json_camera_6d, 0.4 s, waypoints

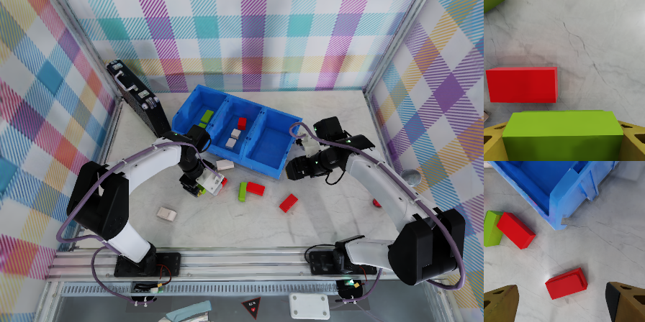R 183 35 797, -37 27 89, 90 -14 42, 64. L -127 81 860, 23 53 81, -55 76 -34, 63. Camera 852, -1 -50 -87
{"right": {"position": [0.183, 0.035, 0.797], "rotation": [-0.242, -0.951, 0.191, 0.895, -0.144, 0.422], "gripper": 0.064}, "left": {"position": [-0.127, 0.081, 0.860], "rotation": [0.799, 0.373, -0.471, -0.555, 0.759, -0.340], "gripper": 0.063}}

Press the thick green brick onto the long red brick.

{"right": {"position": [0.150, 0.029, 0.775], "rotation": [-0.103, -0.984, 0.145, 0.678, 0.037, 0.734], "gripper": 0.065}, "left": {"position": [-0.083, 0.056, 0.819], "rotation": [0.672, 0.139, -0.727, -0.442, 0.863, -0.244], "gripper": 0.022}}
